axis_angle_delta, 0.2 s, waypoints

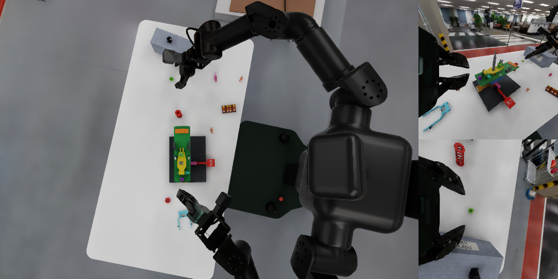R 614 -326 45, 49 12 -86, 23 -97 -1, 90. L 449 183 168, 66 -39 -65, -63 18 -75, 18. Camera 368 57 1193, 2 -11 -99, -98 -22 1

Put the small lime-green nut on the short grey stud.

right position: 0.6 0.0 -1.1; rotation: -0.95 0.26 0.15 0.2; gripper: 4.9
left position: 0.0 0.0 0.0; rotation: -0.97 0.17 0.15 0.1; gripper: 1.7
